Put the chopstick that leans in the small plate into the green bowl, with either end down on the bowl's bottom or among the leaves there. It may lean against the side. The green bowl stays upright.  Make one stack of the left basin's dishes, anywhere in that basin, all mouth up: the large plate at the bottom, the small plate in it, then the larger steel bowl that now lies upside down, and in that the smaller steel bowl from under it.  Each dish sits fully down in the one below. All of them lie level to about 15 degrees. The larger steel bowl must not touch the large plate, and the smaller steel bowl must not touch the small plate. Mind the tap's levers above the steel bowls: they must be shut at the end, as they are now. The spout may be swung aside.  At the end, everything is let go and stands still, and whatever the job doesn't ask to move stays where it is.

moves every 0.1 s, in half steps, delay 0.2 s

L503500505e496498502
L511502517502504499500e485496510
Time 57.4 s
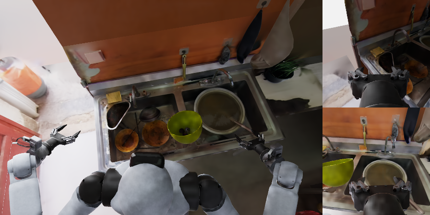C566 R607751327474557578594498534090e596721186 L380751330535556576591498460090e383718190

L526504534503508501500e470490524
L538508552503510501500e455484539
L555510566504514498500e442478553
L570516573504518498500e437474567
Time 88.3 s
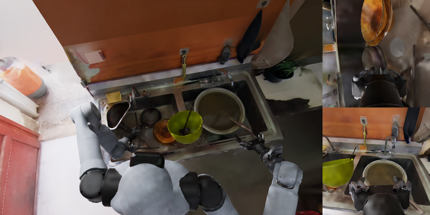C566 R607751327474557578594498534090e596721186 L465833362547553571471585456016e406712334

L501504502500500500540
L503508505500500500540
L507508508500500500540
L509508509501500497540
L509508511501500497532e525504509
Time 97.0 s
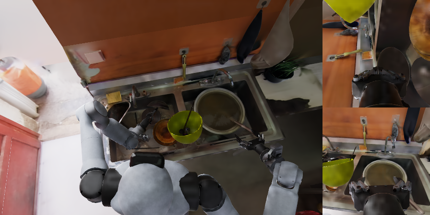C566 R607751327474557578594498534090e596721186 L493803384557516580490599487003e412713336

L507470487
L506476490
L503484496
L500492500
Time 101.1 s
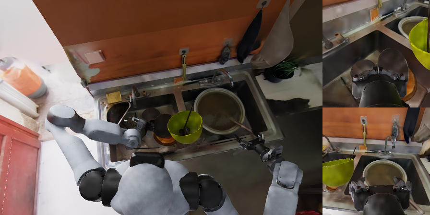C566 R607751327474557578594498534090e596721186 L487802360538570560587495451003e383701322

L501526490482488485498e501492502
L501526493483490486498
L502528492483490486498
L501528493484488488498
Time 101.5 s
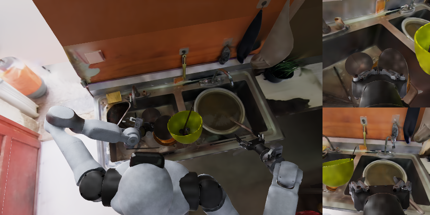C566 R607751327474557578594498534090e596721186 L488806357541573555589481459003e382702321

L503524494484490488498e505498504
L503518496490494490498e508488507
L499516498492494493498
L499520494489494492498
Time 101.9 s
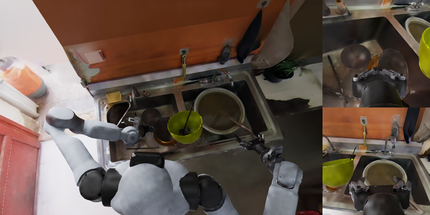C566 R607751327474557578594498534090e596721186 L488811356544575549590469468003e382703320

L503518496491494491498
L501516497492494493498e509494509
L503514496492494493498e514488513
L501512497495496496498
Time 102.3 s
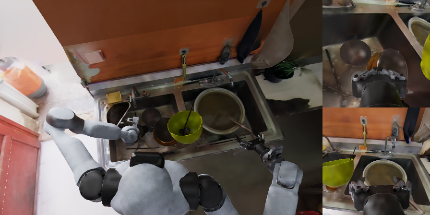C566 R607751327474557578594498534090e596721186 L488815355545576546589462474003e382704320

L500510500
L503510496495498496498
L502512495493498495498
L501510497495496496498e510490510
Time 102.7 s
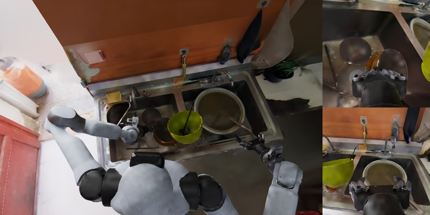C566 R607751327474557578594498534090e596721186 L488817355546577545589459478003e383702322

L502510499495496496498e514486513
L503510496495498496498
L498510501495498496498
L501512497495498496498
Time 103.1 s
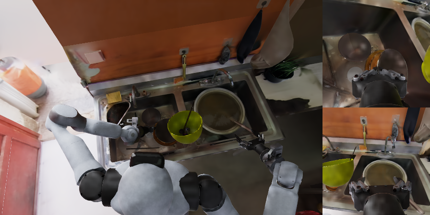C566 R607751327474557578594498534090e596721186 L489819354548577542588455482003e385702323

L501512497495496496498e509496509
L503510496495496496498e512492509
L499510498496498497498
L500508500495498496498
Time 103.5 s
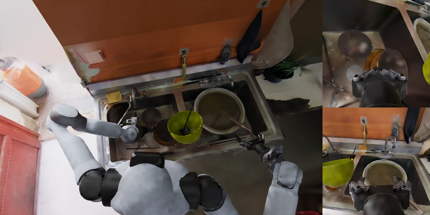C566 R607751327474557578594498534090e596721186 L489821353549577541587452486003e385702323

L501506497
L500504500e508494507
Le508492507
hold
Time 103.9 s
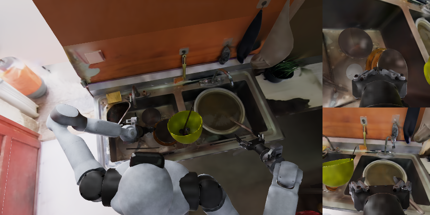C566 R607751327474557578594498534090e596721186 L489822353550577539586450488003e386702323

hold
hold
hold
hold
hold
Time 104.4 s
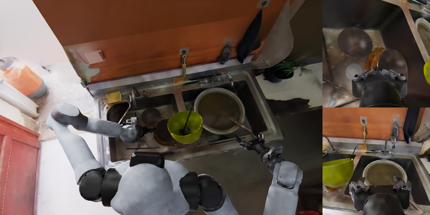C566 R607751327474557578594498534090e596721186 L489822353550577539586450488003e386701324

hold
L499504503498500496498
L498510505499500494498
L494516506497498495498
L496516500497498495498
L496512502497498495498e507496505
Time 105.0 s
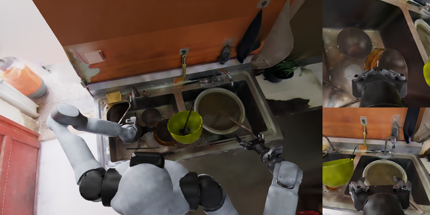C566 R607751327474557578594498534090e596721186 L489823354553576539584448488003e386702324

L496512502497500495498e509492509
L496510505498500496498
L495510503498500496498
L497510499
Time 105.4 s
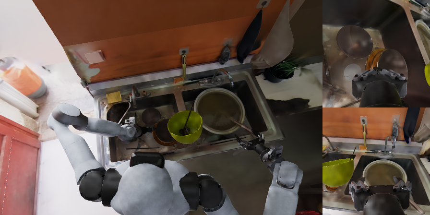C566 R607751327474557578594498534090e596721186 L489825355556574538582444489003e387702324

L496512497
L498514496e516494512
L500514496e520492516
L497512499
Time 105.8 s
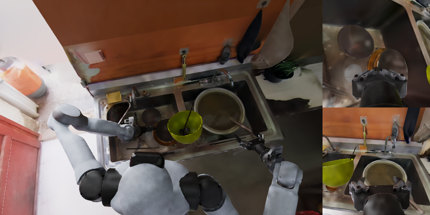C566 R607751327474557578594498534090e596721186 L489827355557573538581443490003e387703324

L498510501
L499510498
L500508496
L501504497e507496505
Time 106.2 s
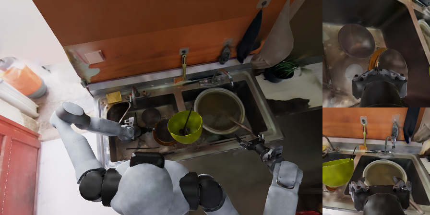C566 R607751327474557578594498534090e596721186 L489829355557573538581443489003e389702326

Le507496505
hold
hold
hold
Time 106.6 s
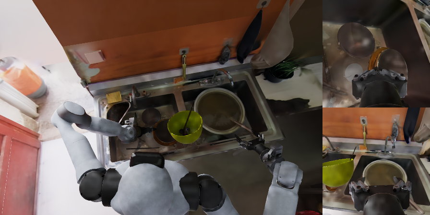C566 R607751327474557578594498534090e596721186 L489829355557573537581443489003e390702327

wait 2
L496498497498500501514
L495496496498500501510
L490488494500498500507
L485482490
L483478489
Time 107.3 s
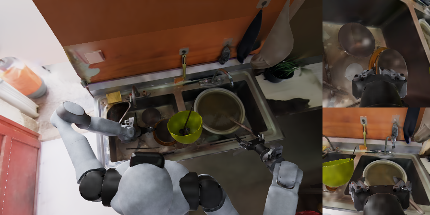C566 R607751327474557578594498534090e596721186 L488828354556574537581443490012e389701326

L483476489
L482478487
L483478486e487474489
L489486492e494480494
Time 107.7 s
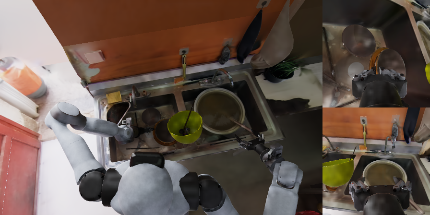C566 R607751327474557578594498534090e596721186 L485824353556574538581443490012e386698324

L496492497
hold
hold
hold
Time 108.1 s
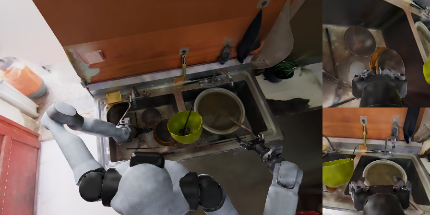C566 R607751327474557578594498534090e596721186 L483822352556574538581443490012e384696323

hold
L480518534497488504500e495516496
L425560603492456511500e484554488
L371592647489432517500e478582478
L379580615490440515500e481570478
L440536553496472505500e491534489
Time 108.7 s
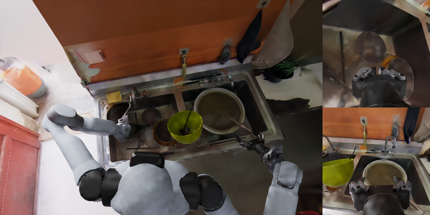C566 R607751327474557578594498534090e596721186 L473830364544578544585448510012e383700321

L488508516
hold
hold
hold
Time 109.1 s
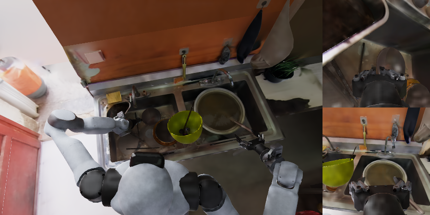C566 R607751327474557578594498534090e596721186 L461837374531582549583452527012e381708319

hold
L504506503500500500523
L506510506501500502523
L507512508501500502516
L504512507
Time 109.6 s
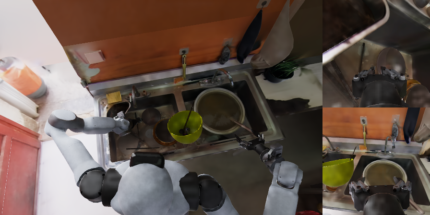C566 R607751327474557578594498534090e596721186 L461838375531581549583452527025e381708319

L501510506
L503508505
L506508506
L505508504
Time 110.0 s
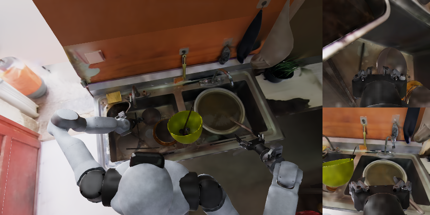C566 R607751327474557578594498534090e596721186 L462840376531582549583452527035e383710320

L505508504
L505508504
L505508504
L505508504
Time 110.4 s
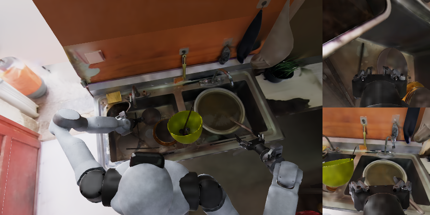C566 R607751327474557578594498534090e596721186 L463842377531582549583452527035e384711321

L505508504
L505508504498500501500
L505508504
L503506505
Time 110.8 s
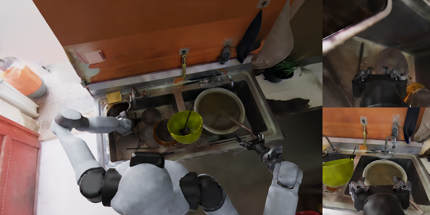C566 R607751327474557578594498534090e596721186 L463843378531582549583452528035e385712322

L501504502
hold
hold
hold
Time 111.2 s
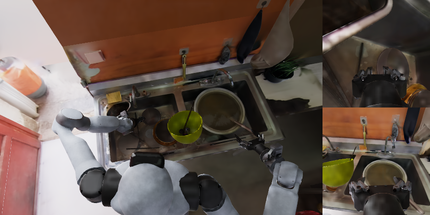C566 R607751327474557578594498534090e596721186 L464844378530582549584453528035e386713322

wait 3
L500500500500500500465
L500500500500500500465
L500500500500500500477
hold
hold
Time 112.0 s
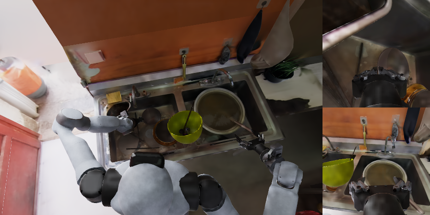C566 R607751327474557578594498534090e596721186 L464844378530582549584453528005e386713322

hold
L496492505
L490482510
L487478514
L494474510
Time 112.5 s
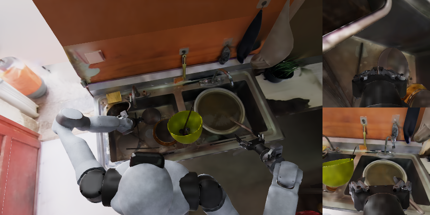C566 R607751327474557578594498534090e596721186 L463843379530582548584453528005e386712322

L499470503501500497496
L503466501502500495496
L501466502
L505464502503500496496
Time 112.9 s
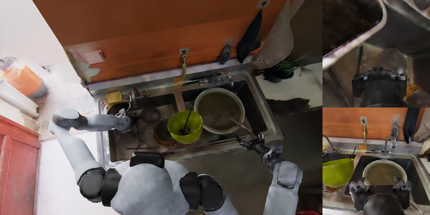C566 R607751327474557578594498534090e596721186 L462838380531582548583452528005e383709321

L504472503
L504472503503500496496
L504468503
L504464503502502495496
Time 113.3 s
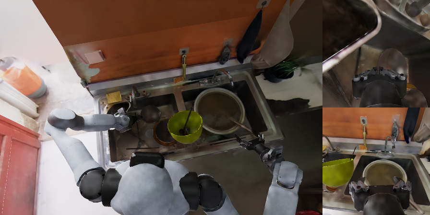C566 R607751327474557578594498534090e596721186 L463833379533581549582450528005e381706319

L505464502503502494496e478492480
L504464503e478494480
L506474499
L508472498503500496496
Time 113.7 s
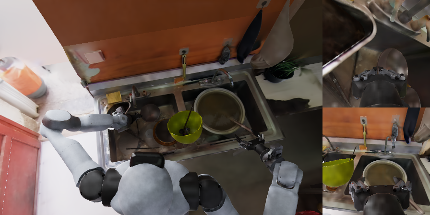C566 R607751327474557578594498534090e596721186 L463827379535579550581448527005e377704316

L504468500
L506464499503500496496
L507464501502500495496
L506464499
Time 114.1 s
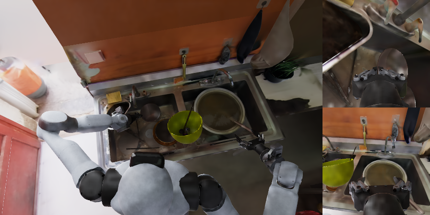C566 R607751327474557578594498534090e596721186 L464823378536579550580446527005e375703314

L504470500503500496496
L505482502e490502490
L504492503
hold
